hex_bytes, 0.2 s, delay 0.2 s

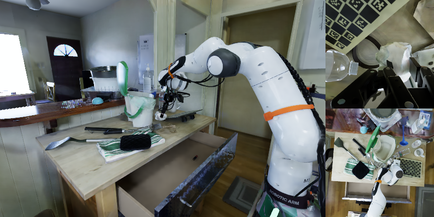R -3 333 1066, -32 94 6, -12 3 -99, 32. Camera 403, 0 26 97, 100 0 0

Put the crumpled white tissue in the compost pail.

7B385864390D7F7682FF2
